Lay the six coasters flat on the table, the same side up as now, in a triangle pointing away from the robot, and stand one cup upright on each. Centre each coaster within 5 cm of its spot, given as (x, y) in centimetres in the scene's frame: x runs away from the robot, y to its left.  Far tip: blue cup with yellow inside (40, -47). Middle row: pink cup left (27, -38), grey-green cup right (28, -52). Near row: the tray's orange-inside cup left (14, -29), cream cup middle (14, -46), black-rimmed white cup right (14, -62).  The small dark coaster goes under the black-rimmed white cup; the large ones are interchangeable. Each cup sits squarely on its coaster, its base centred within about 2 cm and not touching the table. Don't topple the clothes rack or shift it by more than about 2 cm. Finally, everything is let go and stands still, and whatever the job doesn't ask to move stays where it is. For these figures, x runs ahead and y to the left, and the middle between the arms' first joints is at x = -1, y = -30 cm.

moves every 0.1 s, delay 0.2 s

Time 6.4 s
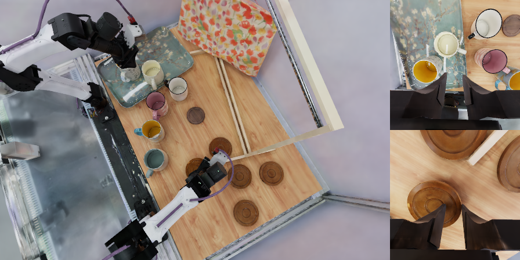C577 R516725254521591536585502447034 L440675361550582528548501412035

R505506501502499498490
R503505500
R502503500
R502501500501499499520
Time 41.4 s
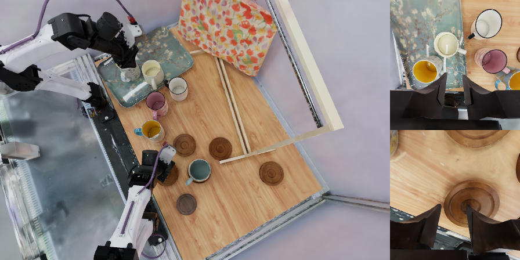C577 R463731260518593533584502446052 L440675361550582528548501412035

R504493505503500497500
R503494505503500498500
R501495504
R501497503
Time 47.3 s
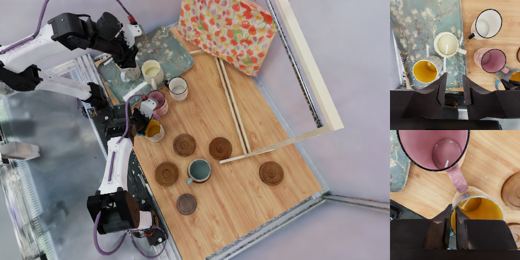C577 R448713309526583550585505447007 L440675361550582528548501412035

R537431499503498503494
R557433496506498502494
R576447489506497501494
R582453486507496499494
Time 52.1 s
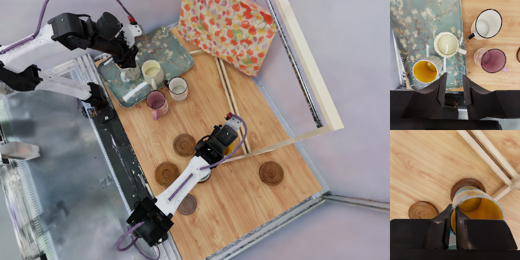C577 R526708290525583550584507446007 L440675361550582528548501412035

R500513498
R500512498
R499512498500499500494
R500510498500499500524
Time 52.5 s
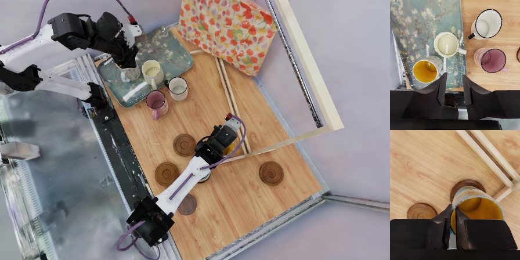C577 R526709290526582551584507446007 L440675361550582528548501412035

R500509498500499500524
R499509497500499501521
R497513495498499502500
R495517493497499504500
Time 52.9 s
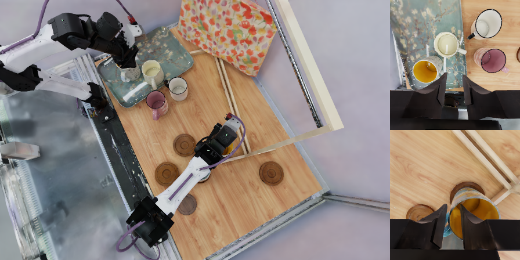C577 R527708291528580553585506447029 L440675361550582528548501412035

R495518493496499504500
R495517493496500504500
R491504490495500506500 L513504493500504498500
R487491487493500508500 L525507486501508496500
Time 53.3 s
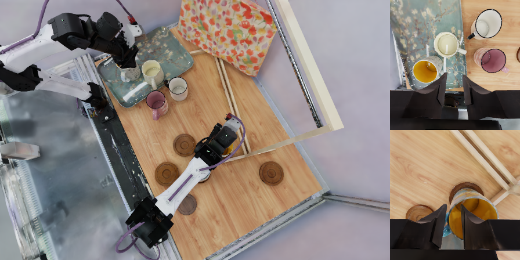C577 R528708291528580554585506447030 L440675361550582528548501412035

R489471489494500506500 L541516473502518496500
R495450495497500503500 L550524465502525496500
R503446489501503499500 L552530462503530497500
R507452478503505498500 L552532462504533496500
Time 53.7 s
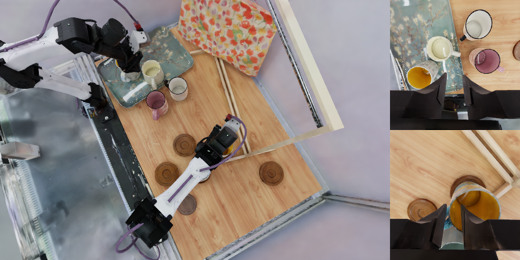C577 R525708288524584550585507447030 L445676357554581524541500409035

R511468452503509497508 L544533467504529496500
R516477436503513496508 L538534472503525496500
R520490423503516495514 L522532483502517499500
R525497422503518494509 L509530491502511500500
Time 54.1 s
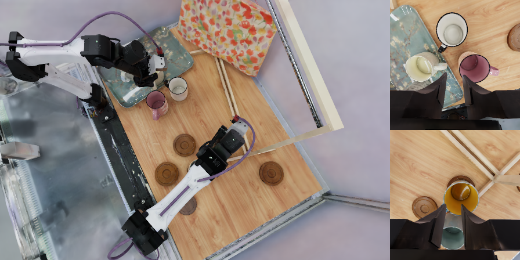C577 R530693282530581551581507442034 L460689345558581509510504401035

R540505430504520492514 L503518495501506500500
R553509438503521490509 L502509496500504499500
R567516454502522489515 L504501496500503498500
R576520466501522489509 L504500497500503498500
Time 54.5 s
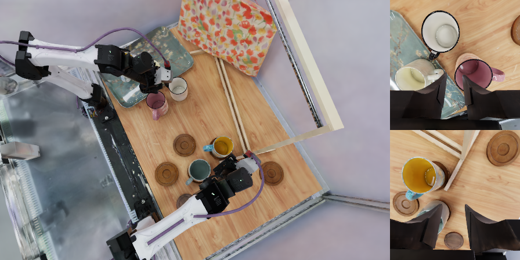C577 R539694255544578544566505425050 L462698343556583505501505400035

R583530481500523492512 L503501497499503499500
R586534488500525494507 L502501497
R589527496501525493505 L501501497
R589519500502525491500 L501502498
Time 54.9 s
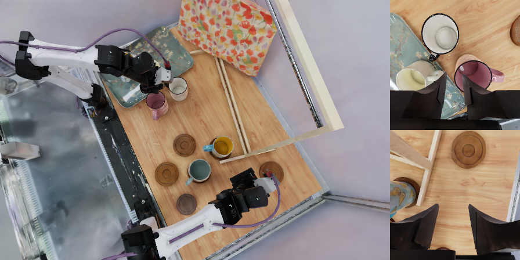C577 R558704244555576534551502414064 L463698343557582505500506400035

R581515501502521492500 L500502499
R571515500502519494500 L499502500
R555512499502515496500
R543509499502512496500
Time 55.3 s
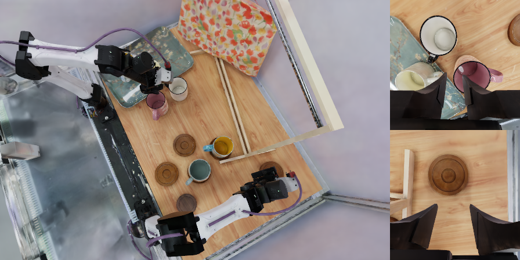C577 R582714245563574524535500406067 L463698342558581503498505400035

R527503499502509497500
R517498499501507497500
R512496498501506498500
R511495498501505498500
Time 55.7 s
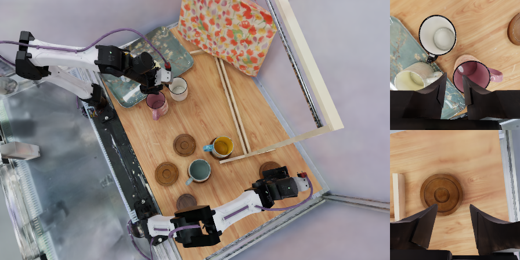C577 R592718245566573520528501404067 L463698342558582502497505400035

R510496498501505498500
R509498498500505498500
R506501497500504499500
R504502498500503500500
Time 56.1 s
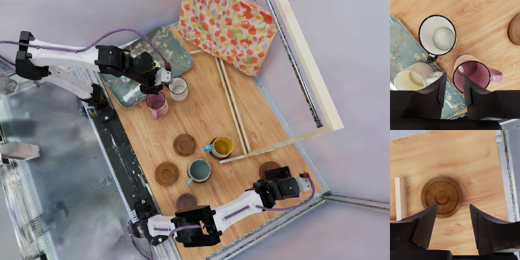C577 R594717245567572520527501404067 L463698342558582502497505400035

R502500499
R502498500
hold
hold
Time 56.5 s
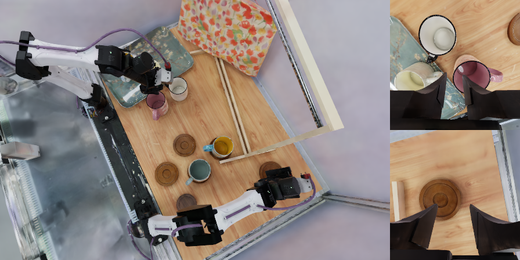C577 R595718245568572517523501403067 L463698342558582502497505400035

hold
hold
L504510502501500497500
L507521504501500495500
L506530504501500496500
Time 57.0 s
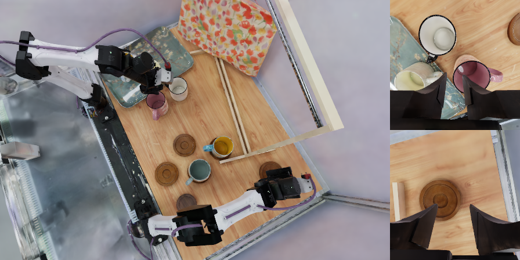C577 R595717245568571517523501403067 L463698342558582502497505400035

L507529504501500496500
L508520504500499496500
L507517504500499496500
L505509504500499497500
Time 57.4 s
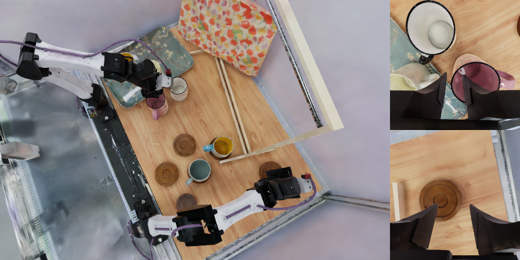C577 R595717245568571517523501403067 L461709342556583502497505400035

L504504503
L505499503500499498466
L504498503500499498466
L504498503500499498478
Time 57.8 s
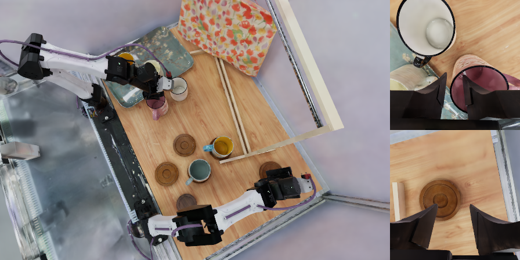C577 R595717245568571517523501403067 L461713342556582502497505400029

L503498503500499499493
L503498503500499499493
L503498503500499499493
L500485503500499502493
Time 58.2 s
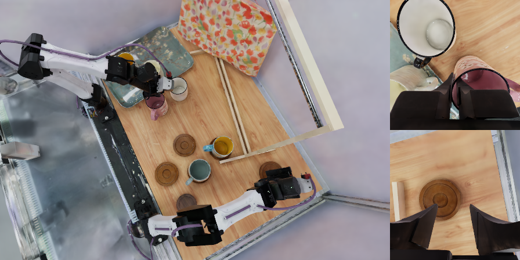C577 R595717245568572517523501403067 L462713342557582502497505400009

L497473503500499505493
L507457492501501503493
L520442481502503499493
L538443458502506494493
L548451438501508493493
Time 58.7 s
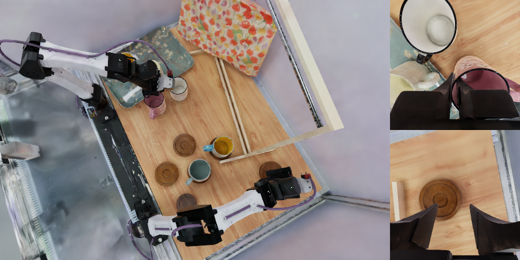C577 R595717245568572517523501403067 L461709342552585502497505400009

L550467426499508495493
L550477423498508496493
L547483432497505496493
L545484439497504494493
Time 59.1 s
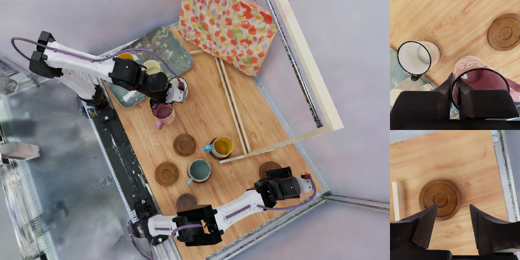C577 R595717245568572517523501403067 L475699323554584496483507402009

L536484453497502494493
L529484463497501494493
L519481478497499494493
L513478488497498493493
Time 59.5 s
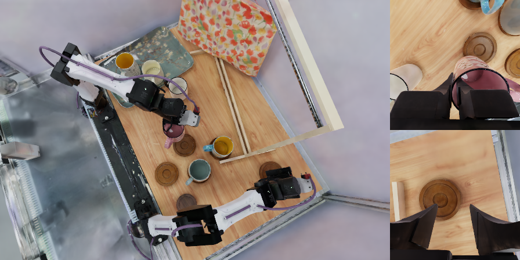C577 R595717245568572517523501403067 L487701304552585491473505404009

L509477494498498493493
L508476495498498493493
L508476494497498493493
L508476494497498493493
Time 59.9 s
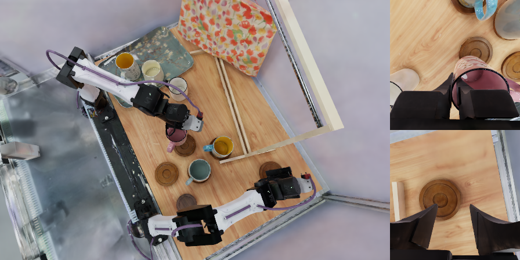C577 R595717245568572517523501403067 L489702302551585490473505404009

L508477495497498493493
L506481496498498495493
L503486497498499496493
L500489498499500497493
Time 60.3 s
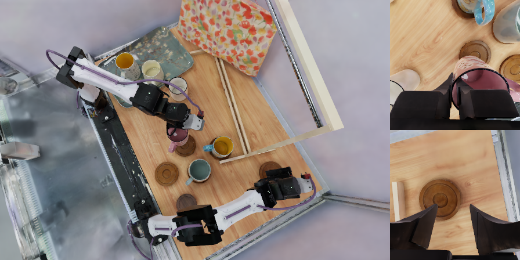C577 R595717245568572517523501403067 L491699301554584490475505403009

L499493499
L499495500
hold
L499502501
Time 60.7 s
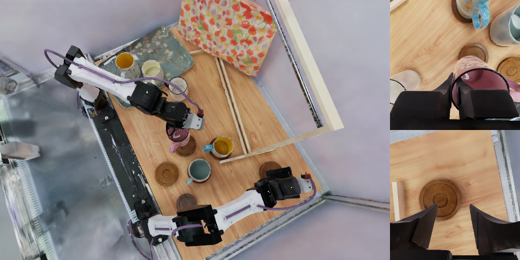C577 R595717245568572517523501403067 L492697301556582490475505403009

L500503501
L500503501
L500503501
L500503501
L500503500
L500503500
L500503500
L500503501
L500503501
L500503500
L499503500
L508510489500501499493
L516518478499502497493
L517529474499503498493
L515540475499503499493
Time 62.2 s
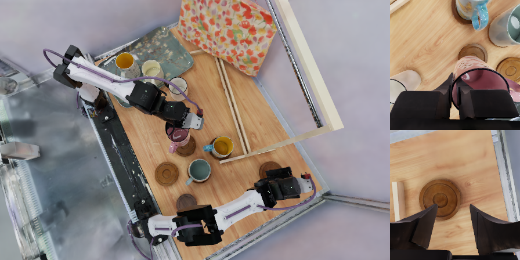C577 R595717245568572517523501403067 L492696300558581490475505403009

L508541485500502501493
L503536494
L502525497500500501493
L504518497
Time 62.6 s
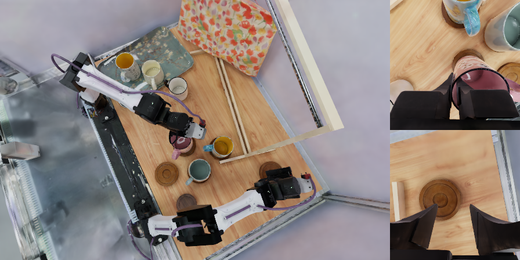C577 R595717245568572517523501403067 L495705294558581488472506404009

L504516497
L503517498500500501493
L501518499
L500517499501500503493
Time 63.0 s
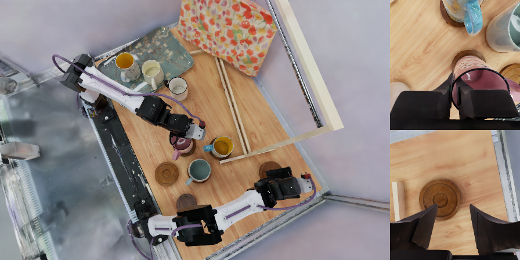C577 R595717245568572517523501403067 L495708294558580488472506404009

L500515499501500503523
L500513499500500503523
L500512499500500503521
L497514500501500504500
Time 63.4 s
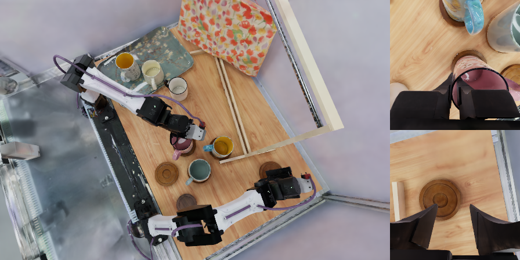C577 R595717245568572517523501403067 L495709294558580488472506404010

L495515501502500505500
L494515501502500505500
L495514501501500505500
R503509501500500498500 L489499504502500507500
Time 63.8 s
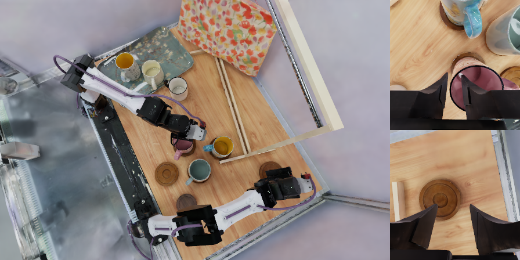C577 R595717245568572517523501403067 L496709294560579487472505404030

R506519501501500496500 L483482507503500509500
R505528501500500497500 L487460505502500506500
R500539500 L494444502
R497539499499500502500 L492447513499498499500
